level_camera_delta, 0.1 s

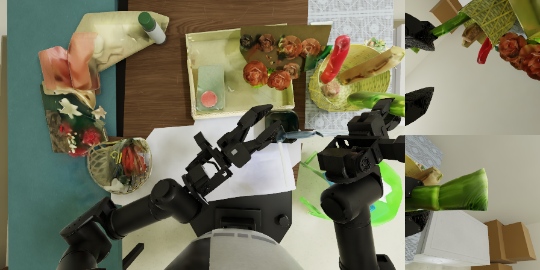R 401 665 87, 71 46 53, 43 32 -85, 13. L 92 615 62, 75 7 66, -42 -72 56, 60. Camera 934, -15 99 2, 99 15 0

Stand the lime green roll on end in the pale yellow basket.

R501513506498499499495 L500500500500500500502
